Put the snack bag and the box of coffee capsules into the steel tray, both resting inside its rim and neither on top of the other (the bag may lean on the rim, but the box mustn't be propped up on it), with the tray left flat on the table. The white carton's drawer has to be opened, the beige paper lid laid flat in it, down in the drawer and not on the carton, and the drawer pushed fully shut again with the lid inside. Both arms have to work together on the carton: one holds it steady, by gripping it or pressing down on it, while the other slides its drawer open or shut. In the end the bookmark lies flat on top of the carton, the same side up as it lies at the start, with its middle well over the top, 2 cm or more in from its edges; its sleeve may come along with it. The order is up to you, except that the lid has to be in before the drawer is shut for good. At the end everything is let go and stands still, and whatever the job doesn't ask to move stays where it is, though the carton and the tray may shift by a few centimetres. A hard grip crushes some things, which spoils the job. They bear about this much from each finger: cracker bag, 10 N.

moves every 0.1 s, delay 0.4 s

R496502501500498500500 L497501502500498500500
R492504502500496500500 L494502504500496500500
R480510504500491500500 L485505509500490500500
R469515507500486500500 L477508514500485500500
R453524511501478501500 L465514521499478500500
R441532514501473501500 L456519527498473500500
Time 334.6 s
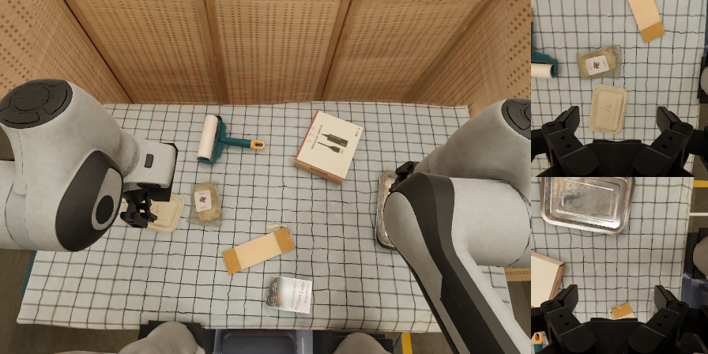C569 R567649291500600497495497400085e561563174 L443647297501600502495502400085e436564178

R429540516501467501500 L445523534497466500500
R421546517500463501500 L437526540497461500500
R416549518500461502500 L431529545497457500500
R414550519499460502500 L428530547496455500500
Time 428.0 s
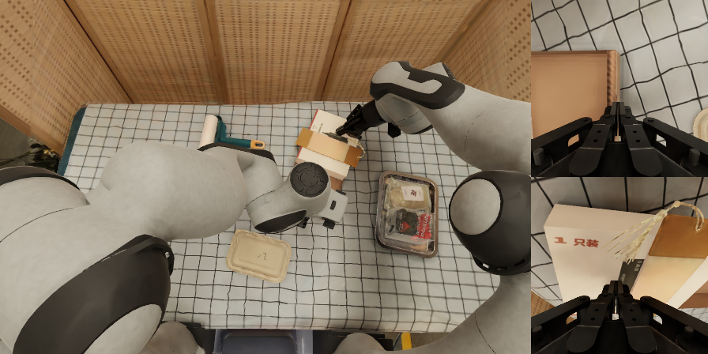C569 R560707373445583503477488404001e584589271 L532709306515599508462513409002e453569258

R499505497 L480472497503501504534
R499505497 L474480494506496508531
R499505497 L470486492508492512523
R499502498 L462490485511484517514
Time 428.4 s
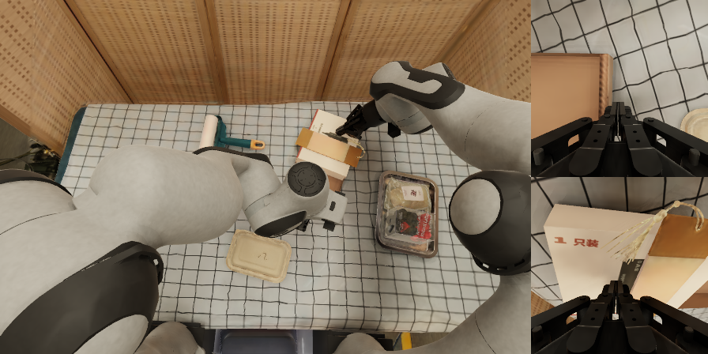C569 R560707373445583503477488404001e584589271 L531705303516599505464511407005e451567255

R500500498 L454491482514479521505
R500498499 L447491478517475524500
R500496499 L442490478518473525500
R500496499 L448490483518475523500
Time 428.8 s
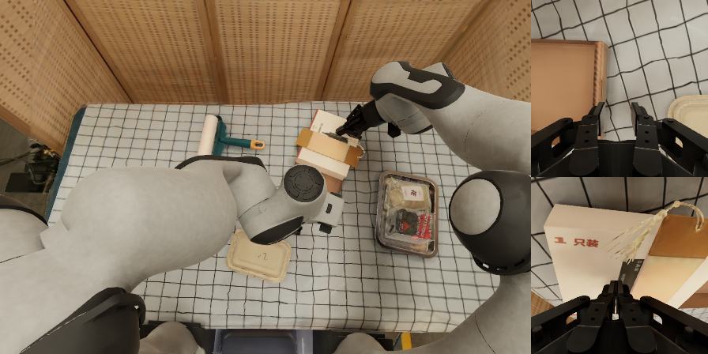C569 R560707373445583503477488404001e584589271 L524703300508599510470512405036e451563246

R500496499 L457489488517477520500
R500496499 L468490495514484514500
R500496499 L477492498511489510500
R500496499 L481494500508494506500
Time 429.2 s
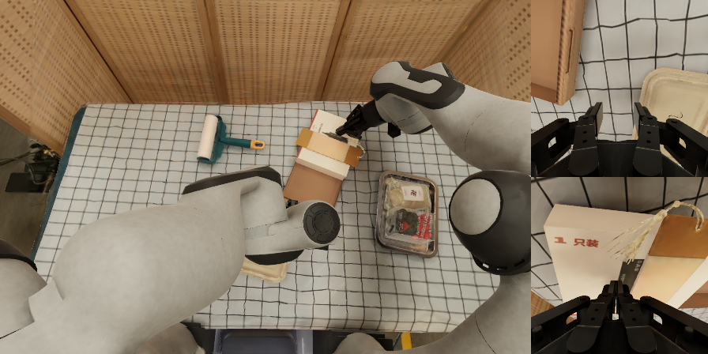C569 R560707373445583503477488404001e584589271 L508704291480596520491519402036e453560237

R500496499 L483496500506497504500
R500496499 L488495502504499503500
R500496499 L492493504504499502500
R500496499 L497492507504500501500
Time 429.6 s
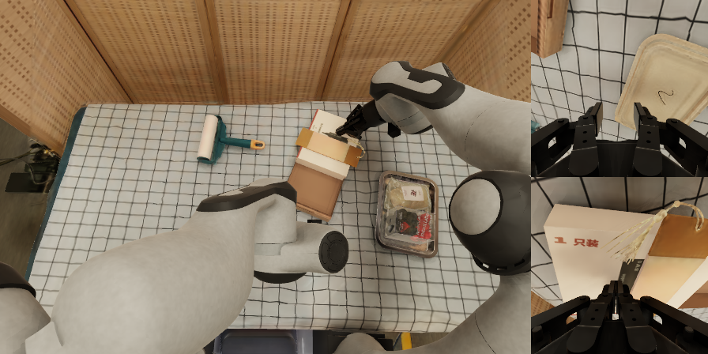C569 R560707373445583503477488404001e584589271 L500704288466591525502527404036e454559233

R500496499 L499491508504500501500
R500496499 L500492508504500501500
R500496499 L500492508503500501500
R500496499 L500493507503500501500
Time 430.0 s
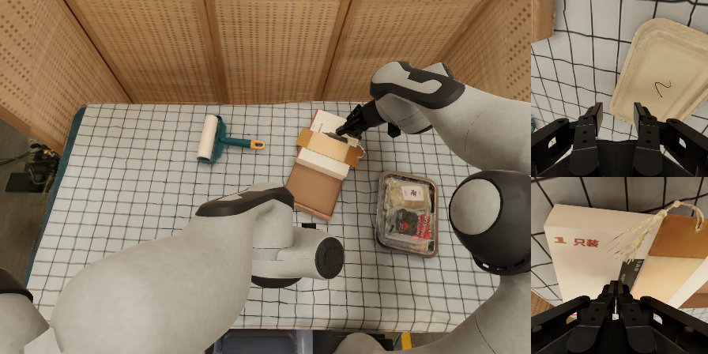C569 R560707373445583503477488404001e584589271 L497705286464590525503528404036e454559232

R500496499 L500494505
R500496499 L501496503
R500496499 L501498501
R500496499
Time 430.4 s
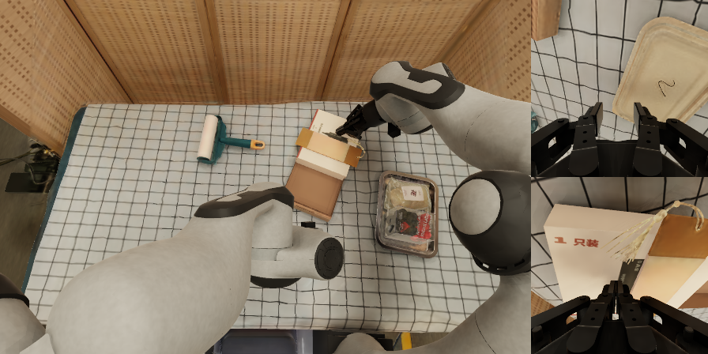C569 R560707373445583503477488404001e584589271 L497704288464590527503530405036e454559231

R500496499
R500496499
R500496499
R500496499 L501501500
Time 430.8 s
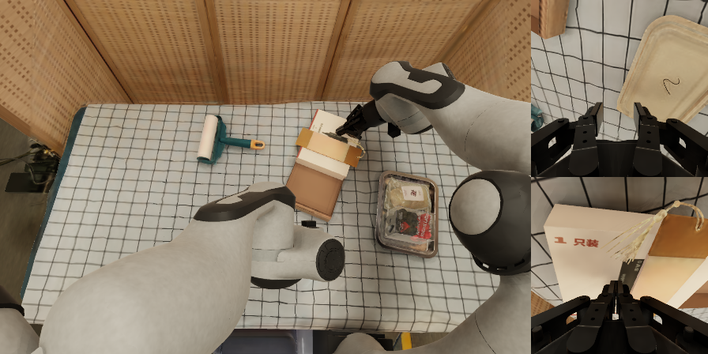C569 R560707373445583503477488404001e584589271 L497703288464589529503532405036e454558230

R500496499 L501502500
R500496499 L501502500
R500496499 L501502500
R500496499 L501502499
R500496499 L501502499
R500496499 L501502499
R500496499 L501502500
R500496499
R500496499
R500496499 L499502501501501498500
R500496499 L498503501503502496500
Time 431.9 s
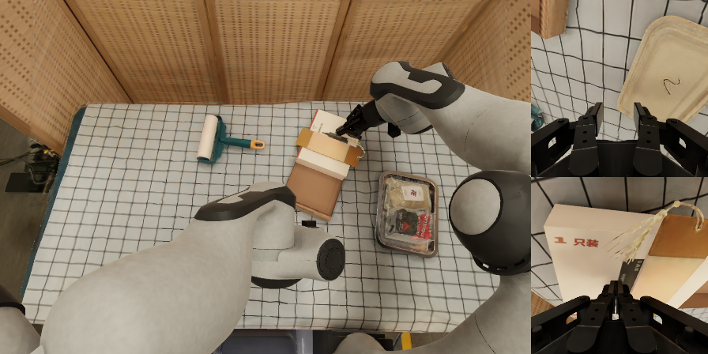C569 R560707373445583503477488404001e584589271 L497703288464589528503531405036e454558230

R500496499 L496507502506504491500
R500496499 L495512501509506486500
R500496499 L491516499511507482500
R500496499 L488517496511507481500
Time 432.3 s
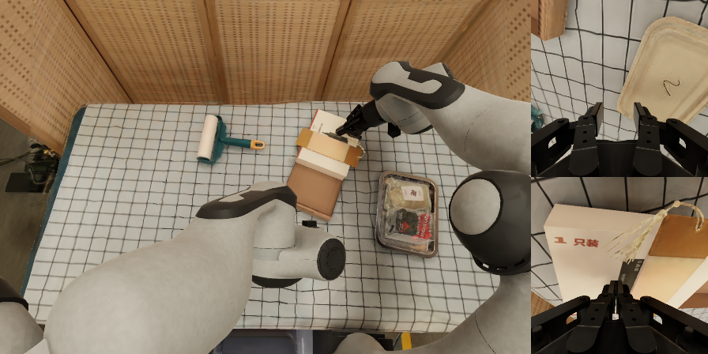C569 R560707373445583503477488404001e584589271 L497703289464588529502532405036e454558231

R500496499 L488517494510506481500
R500496499 L490516493509506481500
R500496499 L493517492505504485500
R500496499 L495518491502503489500
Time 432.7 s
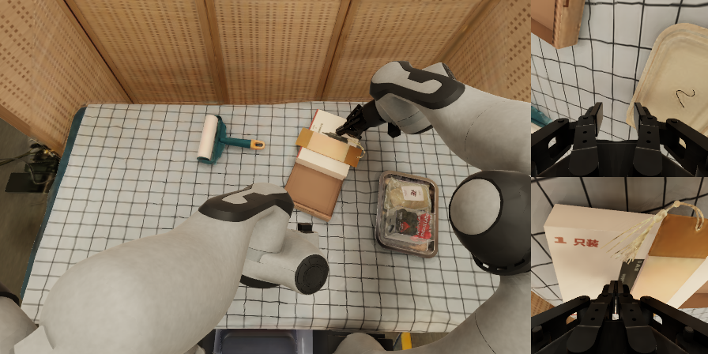C569 R560707373445583503477488404001e584589271 L497707292479588543500544410036e453559232

R500496499 L497519490499501493500
R500496499 L498520491497500496500
R500496499 L498519493497499498500
R500496499 L499518496
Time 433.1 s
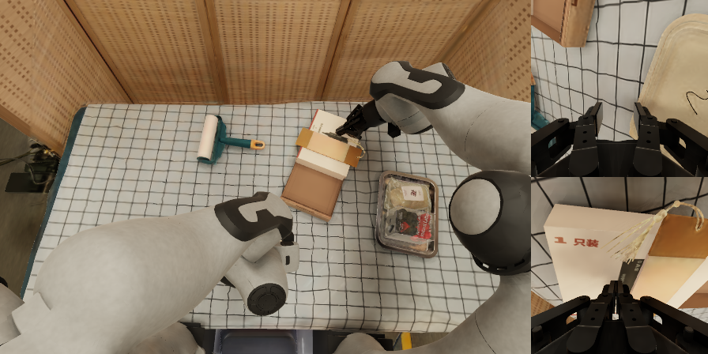C569 R560707373445583503477488404001e584589271 L494711293495584554502554416036e452559236

R500496499 L499514497
R500496499 L499512497
R500496499 L500509491498501500500
R500496499 L502507484
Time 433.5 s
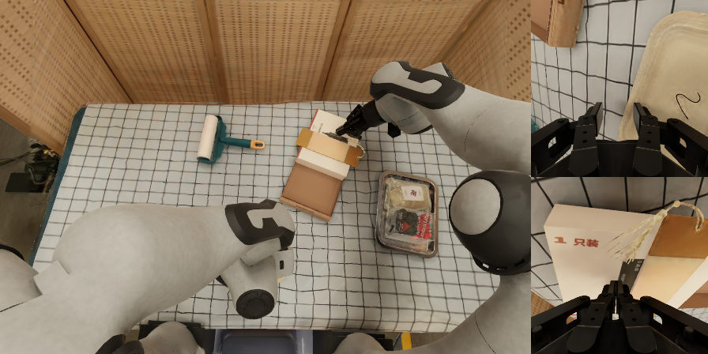C569 R560707373445583503477488404001e584589271 L494715291498585553503553416036e452561241

R500496499 L505505474498503500500
R500496499 L508504464498505500500
R500496499 L509504455498506501500
R500496499 L508503451498506501500
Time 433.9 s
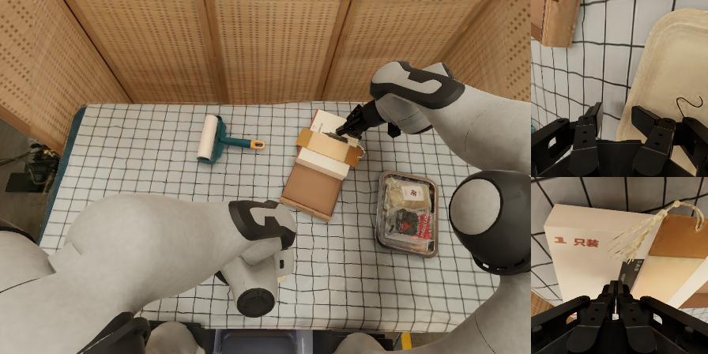C569 R560707373445583503477488404001e584589271 L494717292498585553503553416036e452562244

R500496499 L506502451499506501500
R500496499 L504500452499505501500
R500496499 L502499453500505502500
R500496499 L501500451500505502500
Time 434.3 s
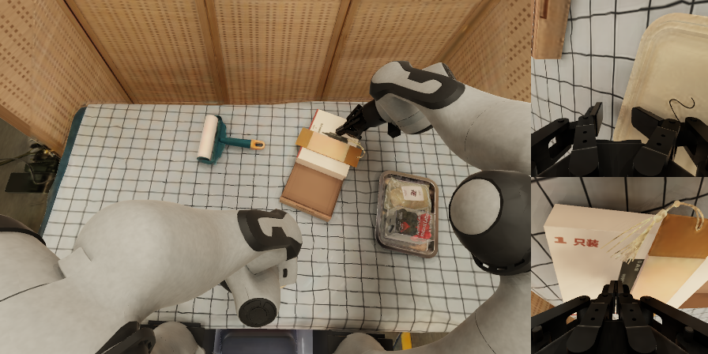C569 R560707373445583503477488404001e584589271 L499718284502585552499552415036e454562243

R500496499 L500500452500505502500
R500496499 L498499455500504502500
R500496499 L495500464499503502500
R500496499 L493500468499502502500
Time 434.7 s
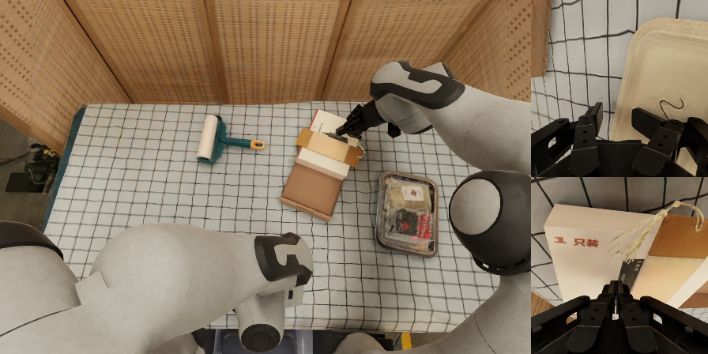C569 R560707373445583503477488404001e584589271 L503718274506585552494552415036e456561239

R500496499 L492500473
R500496499 L491500475500501502500
R500496499 L491499477
R500496499 L490499479
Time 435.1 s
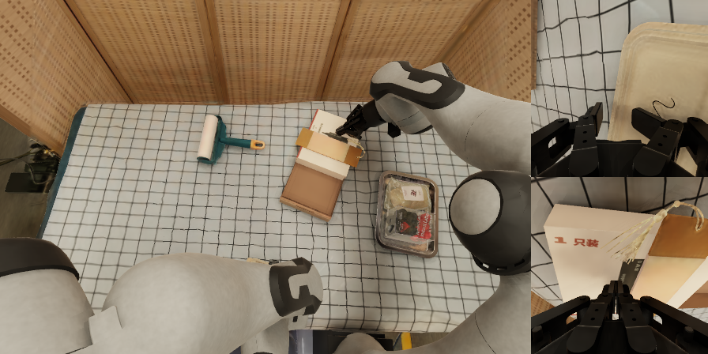C569 R560707373445583503477488404001e584589271 L506718264509585552489552415036e458561236

R500496499 L490499481500501502500
R500496499 L490499482
R500496499 L490499482500501502500
R500496499 L490500482
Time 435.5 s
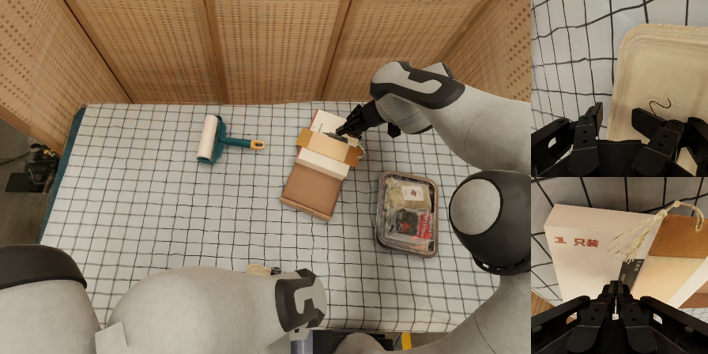C569 R560707373445583503477488404001e584589271 L507718260509585551488552415036e459561234

R500496499 L489500485
R500496499 L488500488
R500496499 L487500490
R500496499 L487500491
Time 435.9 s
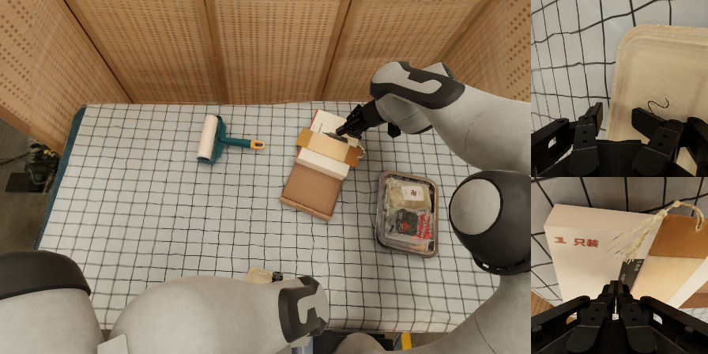C569 R560707373445583503477488404001e584589271 L508718257510586551487552416036e459560233

R500496499 L487500491
R500496499 L488499493
R501497499 L490499495
R502498499 L494499499
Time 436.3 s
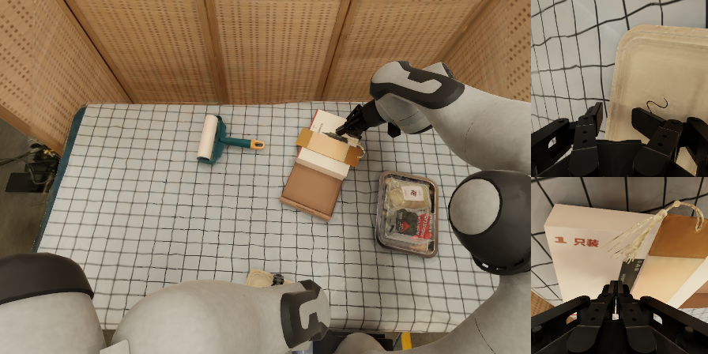C569 R560706373445583503477488403001e584589271 L508718256510586551486552415036e460560232

R502498498 L497499500
R501499498 L498499501
hold
hold
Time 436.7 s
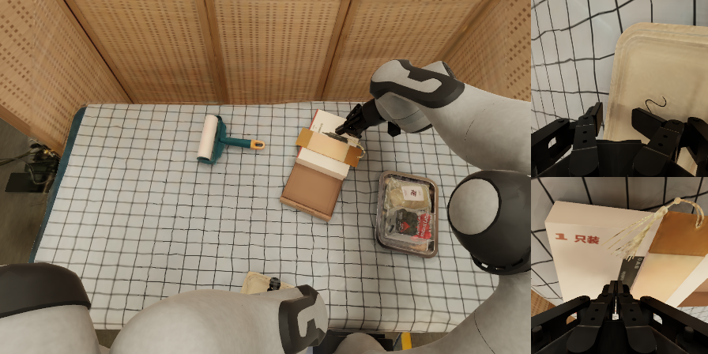C569 R560706373444583502477488403001e584589271 L506718254509585551486552416036e459560230

hold
hold
hold
hold
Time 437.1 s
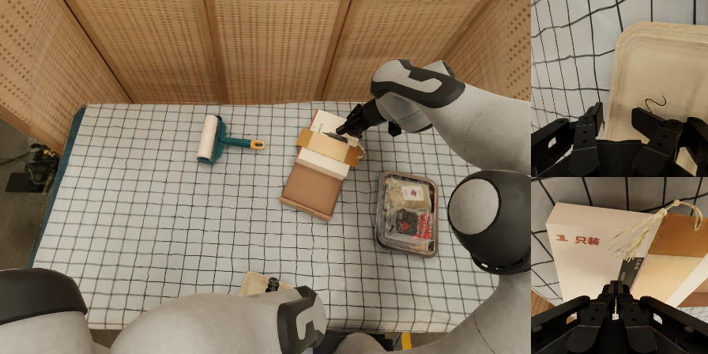C569 R560706373445583502478488403001e584589271 L505718254509585551486552416036e459559229

hold
hold
hold
hold
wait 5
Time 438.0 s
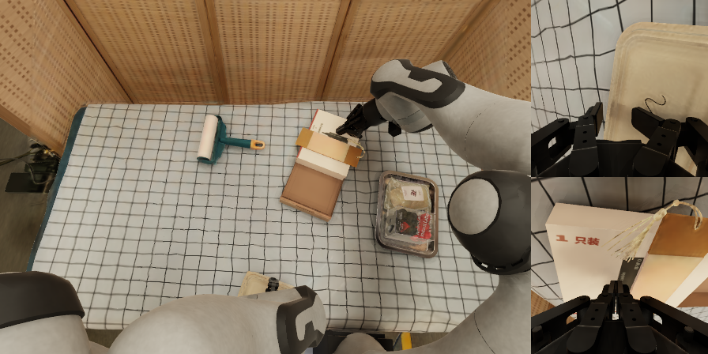C569 R560706373445583502477487403001e584589271 L505718254509586551486552415036e459559229

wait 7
L501496500
L501491500
L501481499
L501473497
L500473494504502500500
L497476491508503499500
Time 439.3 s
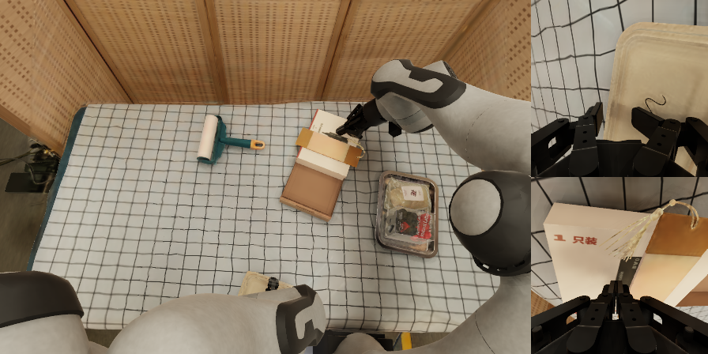C569 R560705372445583502477487403001e584589271 L505718254508586551487551415036e458559227

L494482481514505498500
L493487472519506497500
L493491468521506496515
L494493469523505496515
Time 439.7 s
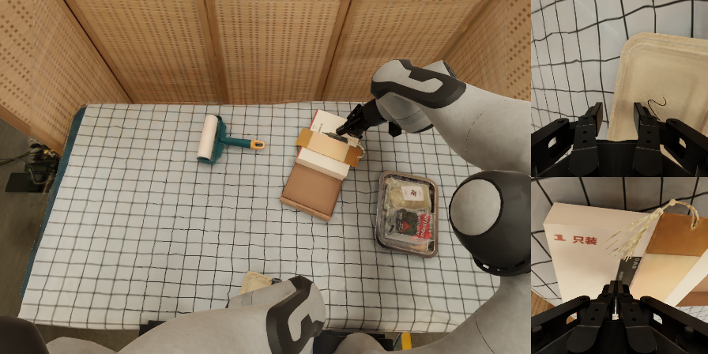C569 R560705372445583502477487403001e584589271 L507712253508587549487550414036e456558219

L495496467522505495512
L496499465520505496500
L497503460517505496500
L498508455515505497500
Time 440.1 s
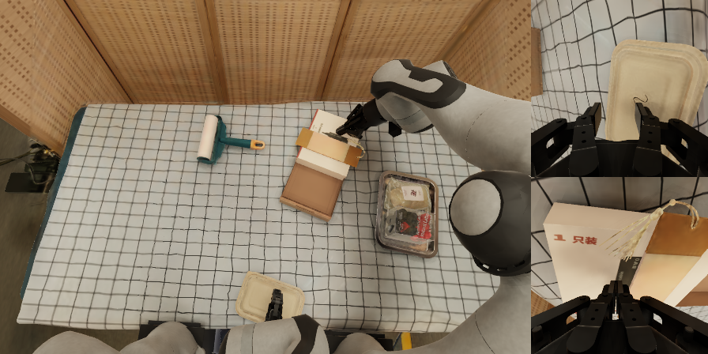C569 R560705372445583502477487403001e584589271 L507710244513578561483562424048e454557209

L499510459510503498500
L498512465506502499500
L497511477
L498506489
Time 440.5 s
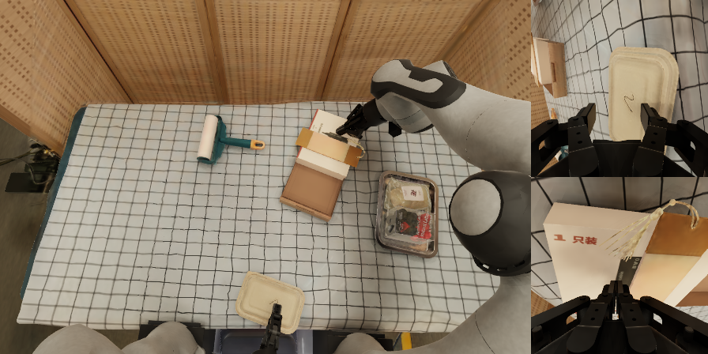C569 R560705372445583502477487403001e584589271 L507709236521562575481578441051e460559212

L499502496
L501499499502499498500
L502497499502500497500
L502496499502500497500
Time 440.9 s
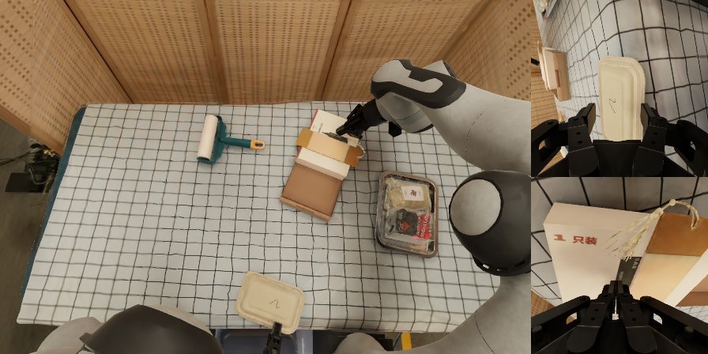C569 R560705372445583502477487403001e584589271 L506712227522560577478580444051e473564224

L501497498502500497500
L500498498
hold
hold
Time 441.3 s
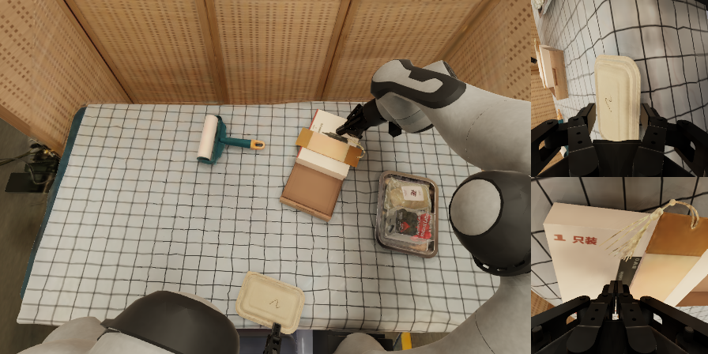C569 R560705372445583502477487403001e584589271 L506712227521560577479580444051e476565226

hold
hold
hold
L500505501
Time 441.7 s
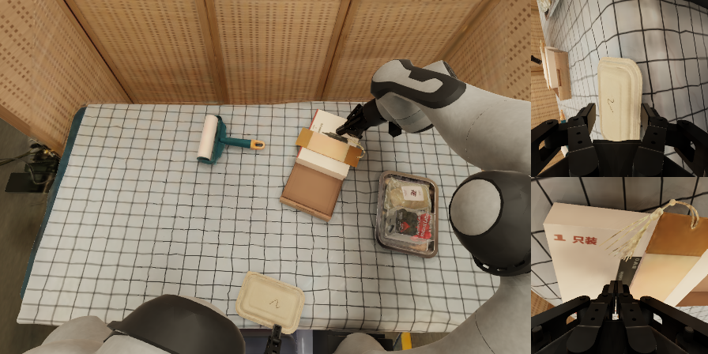C569 R560705372445583502477487403001e584589271 L506712227523558578481581445051e476566225

L500510501
L500520500
L501529498
L502531501
L502529504
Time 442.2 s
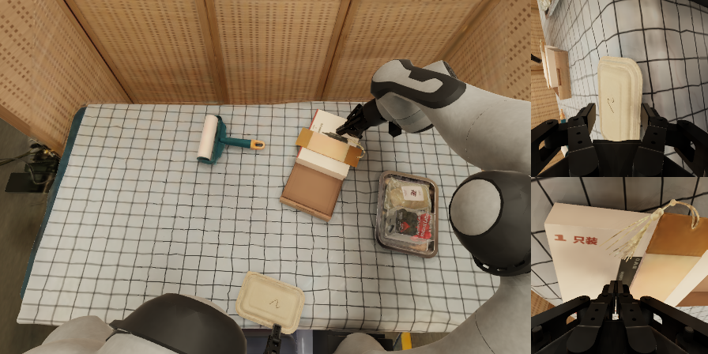C569 R560705373445583502477487403001e584589271 L506712227522558579481582445051e479567226

L505520510
L507512515
L510505518
L511501521
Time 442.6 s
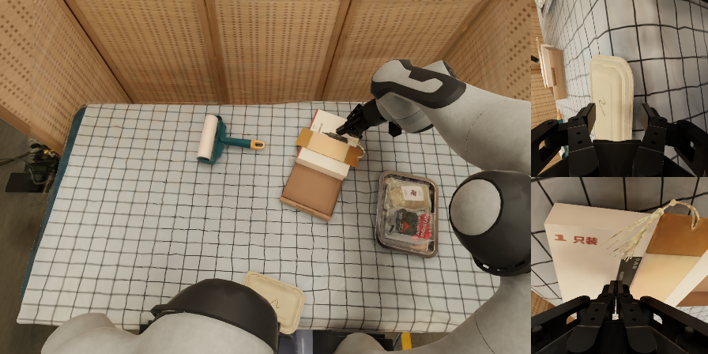C569 R560705373445583502477487403001e584589271 L506719229522557579481582446051e486573229

L510500519
L509499518
L507499512
L506498507498503501500
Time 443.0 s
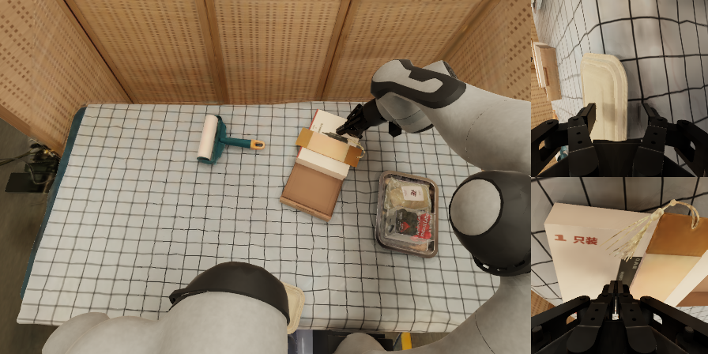C569 R560705373445583502477487403001e584589271 L507722233521557579481582446051e489576233

L506498502498503501500
L505498501498503501500
L505494499498503501471
L504489497498503501471
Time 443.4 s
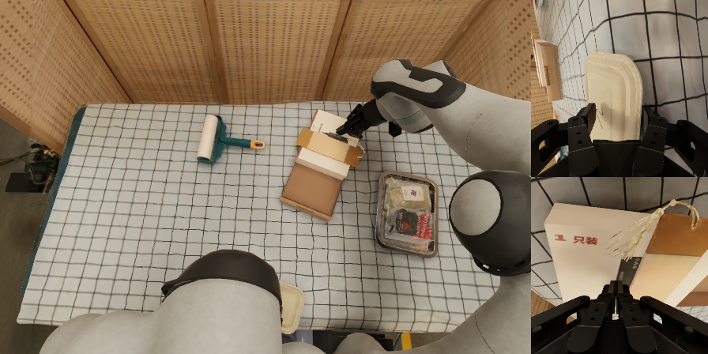C569 R560705373445583502477487403001e584589271 L508722238521557580483582446051e489577235

L503481496498503501460
L500474494499503501462
L499470497498503501471
L498469499497503502480
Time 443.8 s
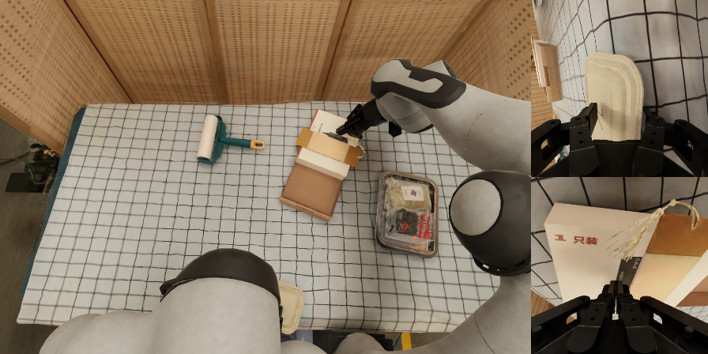C569 R560705373445583502477487403001e584589271 L509722237521557579482582445038e487575235

L499467508498502502484
L500464517499502502485
L500468519500502501486
L499473518501502501488
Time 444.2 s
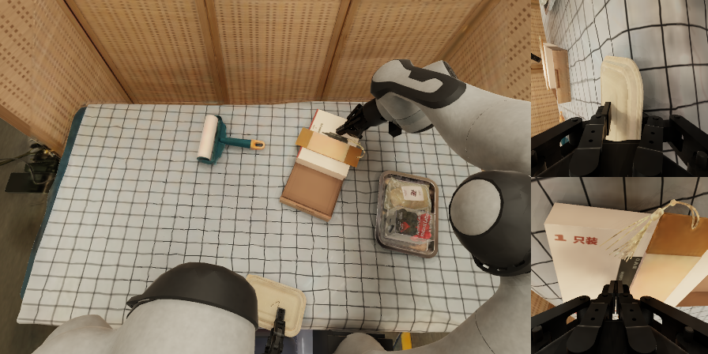C569 R560705373445583502477487403001e584589271 L510715237522558579483582445016e478568229

L496480513502503501489
L494488508502502501489
L493493505502502501489
L493497503
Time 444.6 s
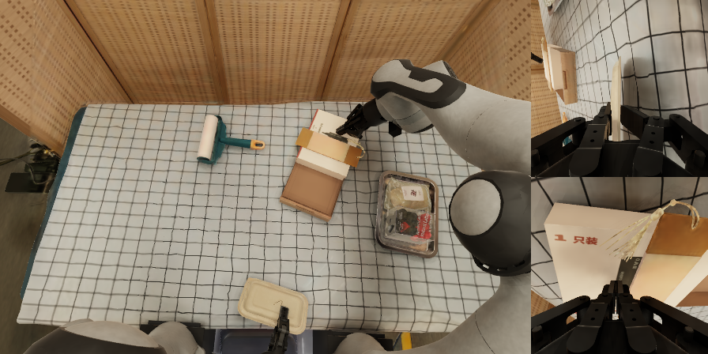C569 R560705373445583502477487403001e584589271 L513707240522560577482580443012e464560217

L493499502
L494500501
L495499501
L497499501
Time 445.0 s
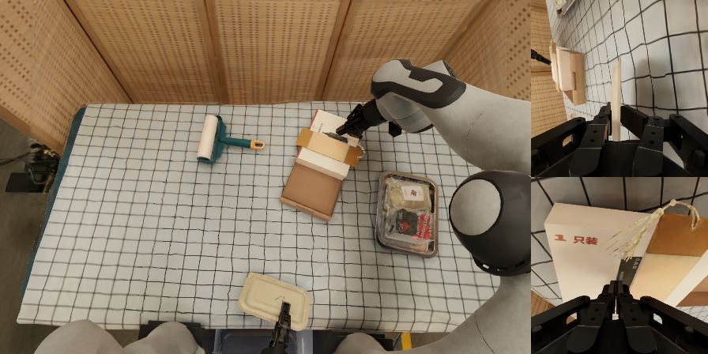C569 R560705373445583502477487403001e584589271 L513704242523558578482581445012e457558210

L499498501
hold
hold
hold
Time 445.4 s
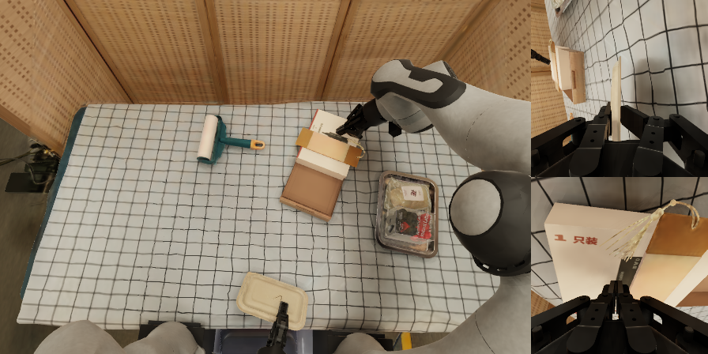C569 R560706373445583502477487403001e584589271 L511704242523558578481581445012e456558209

hold
hold
hold
hold
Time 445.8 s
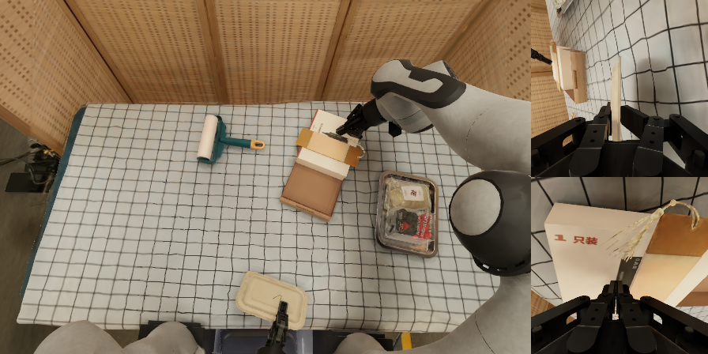C569 R560706373445583502477487403001e584589271 L511704242523558578481582445012e455558208

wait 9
L500502505501499500490
L501503510502499499490
L502503523505499498490
L504502534507499496490
L504500539502498497490
L504499540495497499490
L504489547488497500490
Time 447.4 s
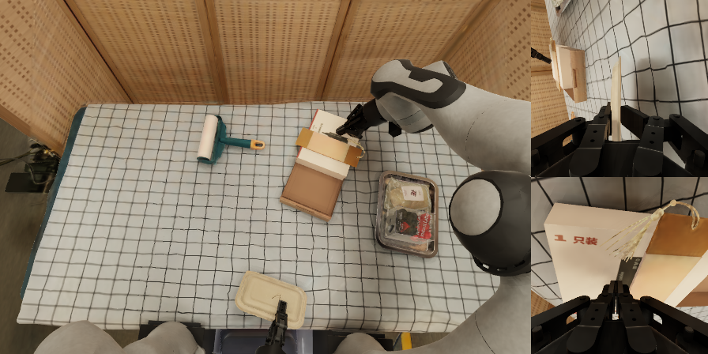C569 R560706373445583502477487403001e584589271 L511704246523556580480583448012e457558211

L504477555484498502490
L506468557485499502490
L507463555488500502490
L508468541491504503490
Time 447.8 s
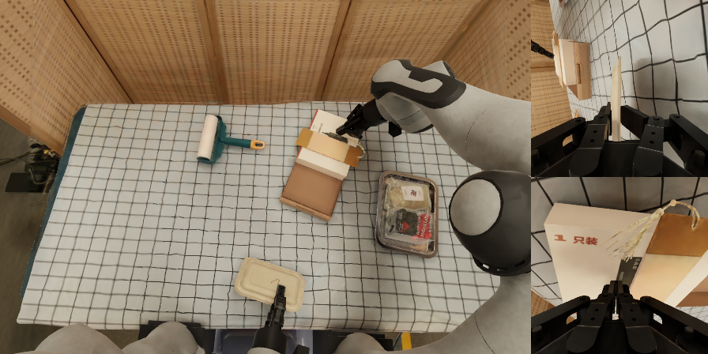C569 R560706373445583502477487403001e584589271 L510706254520560577482580443012e457558214

L507477528493508504490
L509483523492515509490
L510485524490521513490
L514483529488525516490
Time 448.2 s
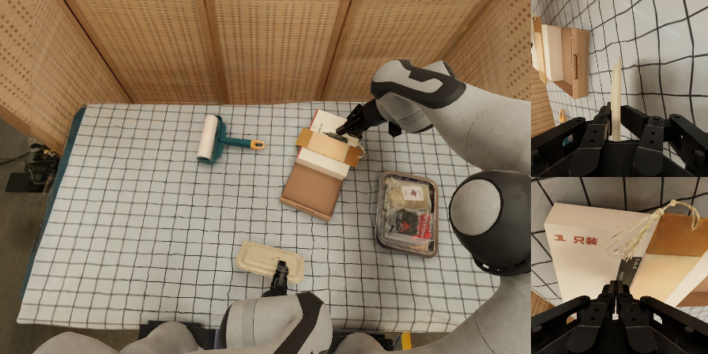C569 R560706373445583502477487403001e584589271 L511699270515573567481568429012e450557208

L517482533487527517490
L520483534486529519490
L522485533484532521490
L524486534482535523490e493499533
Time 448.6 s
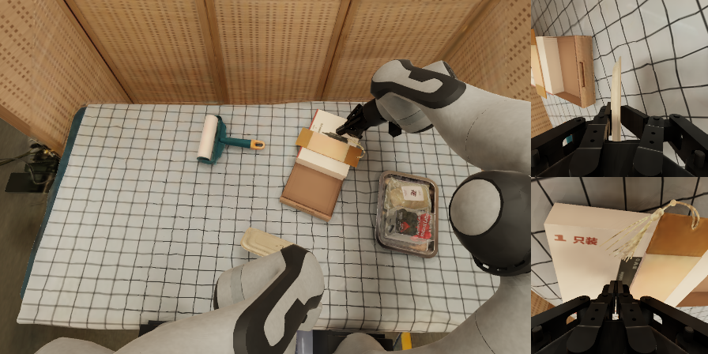C569 R560706373445583502477487403001e584589271 L513695276516581557462558428012e449556209

L526486536480539525490e497500537
L527487538478542527490e503502541
L526489540476545530490e512504545
L525493535476544526490e515505543
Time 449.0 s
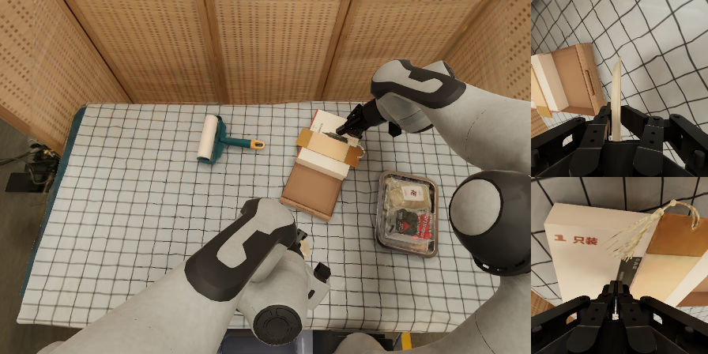C569 R560706373445583502477487403001e584589271 L517690284514587547444546431012e448556212

L525496530476544521490e518505541
L526498525475546510490e518506537
L527500522475546500490e518506533
L525500519477544492490e517506530
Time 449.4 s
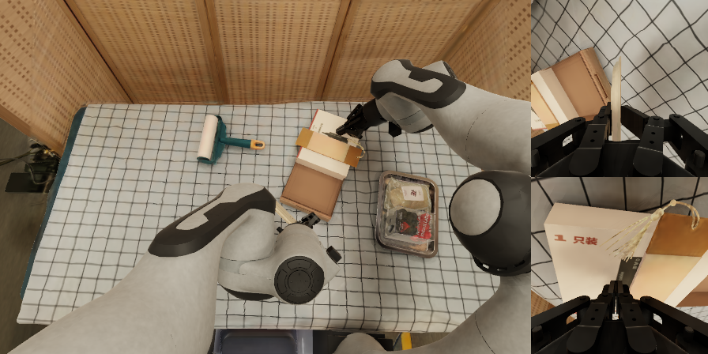C569 R560706373445583502477487403001e584589271 L521686292508592538426531441012e447556217

L522500516481538489490e514505525
L522498517482538483490e514506525
L523497517482538479490
L524495518482539476490e516509532
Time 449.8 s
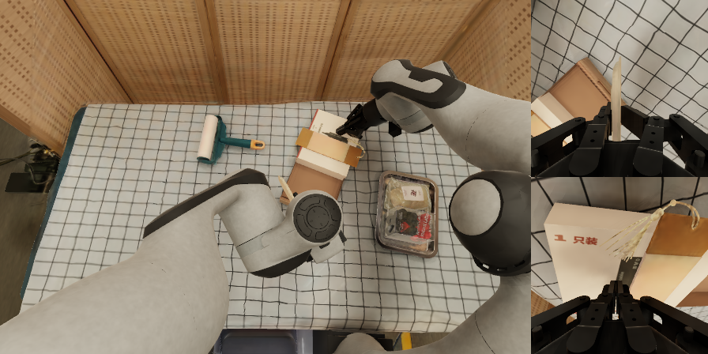C569 R560706373445583502477487403001e584589271 L524685298509598519410516460012e449557224

R500501500 L525495519482539474490e518512539
R500501499 L526494521482539473490e520516547
R500502498 L525495522483536473490e520519552
R500503497 L523496524484533476490
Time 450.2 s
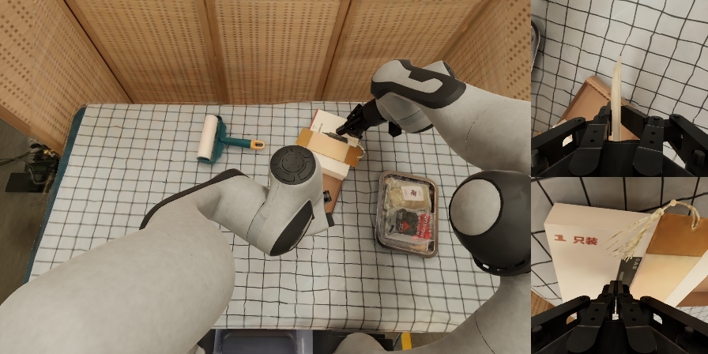C569 R560706373445583502477487403001e584589271 L527685301524597499404523482012e452558230

R500503497 L519499520488524482490
R500502497 L517500514491518487490
R500502498 L515500507495511492490
R500501498 L512498502497507496490
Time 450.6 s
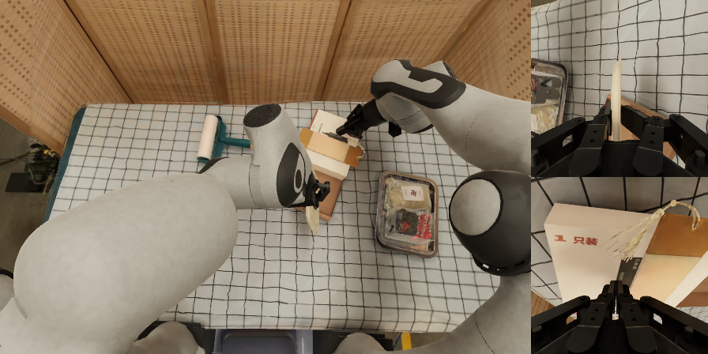C569 R560706373445583502477487403001e584589271 L531683305542586472411545508012e455561239

R500500498 L509496499498504498490
L507495498498503498490
L506495497498503498490
L506495497498503499490
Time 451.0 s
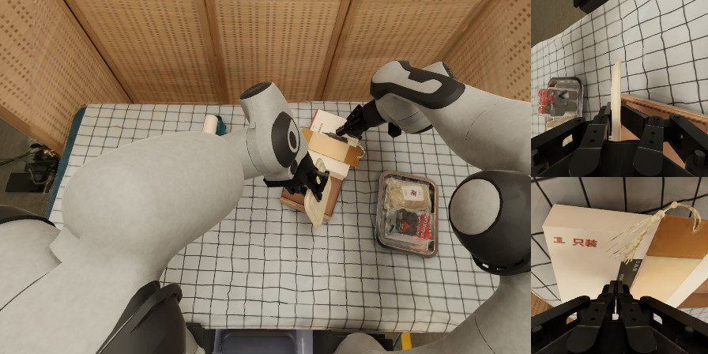C569 R560706372445583502477487403001e584589271 L534685309545580461417554516012e458565248

L504497499
L503499500
hold
hold
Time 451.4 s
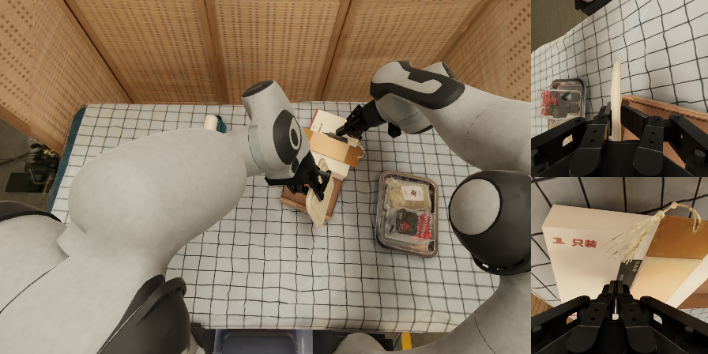C569 R560706372445583502477487403001e584589271 L535684309546579460418555517012e458566249

hold
hold
hold
hold
